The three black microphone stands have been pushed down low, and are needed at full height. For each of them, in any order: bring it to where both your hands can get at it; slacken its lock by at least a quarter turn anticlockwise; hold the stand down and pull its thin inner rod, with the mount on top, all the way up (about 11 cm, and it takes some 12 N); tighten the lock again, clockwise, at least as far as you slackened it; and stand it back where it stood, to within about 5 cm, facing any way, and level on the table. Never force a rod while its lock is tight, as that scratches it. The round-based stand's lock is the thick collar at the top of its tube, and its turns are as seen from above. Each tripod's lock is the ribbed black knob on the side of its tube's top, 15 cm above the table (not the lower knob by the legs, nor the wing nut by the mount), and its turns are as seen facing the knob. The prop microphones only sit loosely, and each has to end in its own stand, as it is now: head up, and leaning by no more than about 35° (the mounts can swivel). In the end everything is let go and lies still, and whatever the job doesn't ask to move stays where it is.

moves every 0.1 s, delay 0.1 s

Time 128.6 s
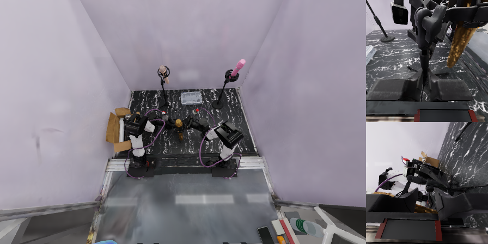C561 R488707362410501544513596525050 L489721364599500488488499401013

R503502501452499525500 L498518488487501504490
R504502501453499525500 L499518488487501504490
R504505500463499518500 L498519488487501504490
R504507500471500513500 L498518487487501504490
R505508501481501507500 L498518486487502504490
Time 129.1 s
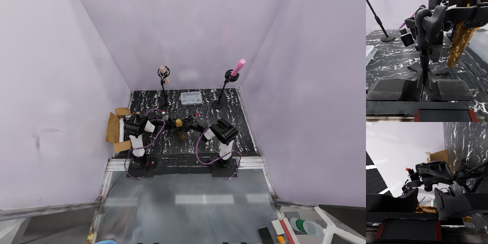C561 R488707362409500542490597476050 L489721365599500489489499401013

R505509501487502505500 L498519486487502504490
R505510502491503503500 L498519485487502504490
R505510502493503502500 L498518485488503504490
R506510502494503501500 L498519485487503504490
R506510503494503501500 L498519485487503504490
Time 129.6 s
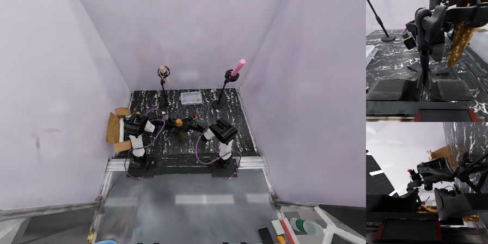C561 R487706361409500541485593468050 L489721365599500489489499401013

R505510502495503500500 L498519485487503504490
R504509501496502499500 L498518485488503504490
R503505499 L498518485487503504490
R501502498 L498519485487502504490
R501500498 L498519485487502504490
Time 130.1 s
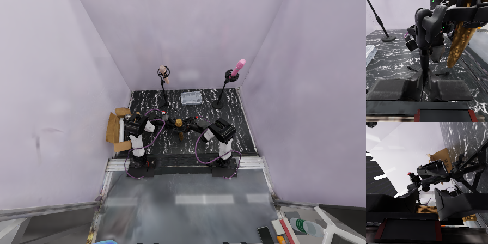C561 R488709362410502544483591463050 L489721365599500489489499401013

L498518485487503504490
L498518485487503504490
L498519485487503504490
R499499498 L498519485487502504490
R499499498 L498519485487502504490
L498518485487502504490
L498518485487503504490
R499499499501499500460 L498519485487503504490
R500499499501499500460 L498519485487502504490
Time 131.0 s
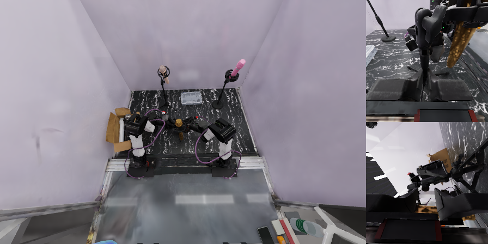C561 R489709362410502544484591463045 L489721365599500489489499401013

R500499500500500500461 L498519485487502504490
R500501499500500500479 L498518485487502504490
R500501499500500500479 L498519485487502504490
R500501499500500500479 L498519485487502504490
R499504499510499494490 L498519485487502504490
R499507498519498488490 L498519485487502504490
